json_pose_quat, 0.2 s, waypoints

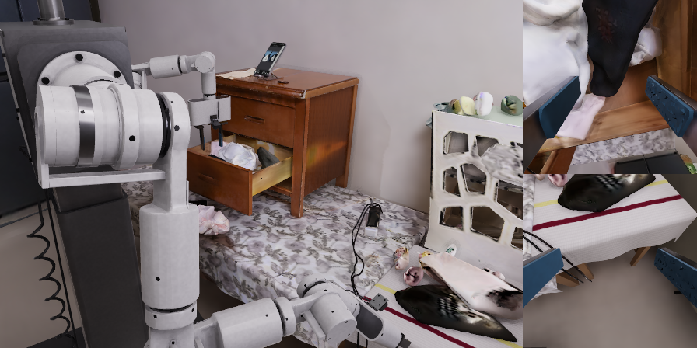R 509 -431 93, 73 -1 -69, 0 -100 2, 94. L 521 460 272, 0 0 -100, -100 1 0, 67. Base. Head 23 46. Camera -101 -846 778, 50 77 -40, 84 -54 0
{"right": {"position": [0.509, -0.431, 0.093], "rotation": [0.009, 0.919, 0.003, 0.395], "gripper": 0.094}, "left": {"position": [0.521, 0.460, 0.272], "rotation": [0.001, -0.705, 0.709, -0.001], "gripper": 0.067}, "base": [0.000, 0.000, 0.000], "head": [0.400, 0.798]}

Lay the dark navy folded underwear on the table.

{"left": {"position": [0.520, 0.462, 0.263], "rotation": [0.001, -0.707, 0.707, 0.001], "gripper": 0.065}, "head": [0.398, 0.798]}
